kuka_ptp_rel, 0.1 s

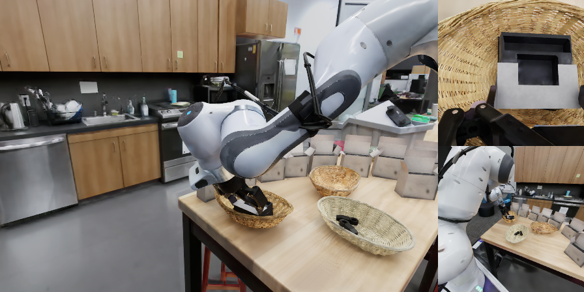R joints -15 29 48 -108 -54 104 -54, 560 157 48, 8 -53 -84, -93 -34 12, 88. Camera 77 516 423, 84 -45 -31, -47 -88 1

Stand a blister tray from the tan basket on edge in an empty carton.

PTP_REL {A1 -0.72, A2 -0.81, A3 0.24, A4 -1.45, A5 -0.74, A6 1.90, A7 1.19}
GRIP(87.5)
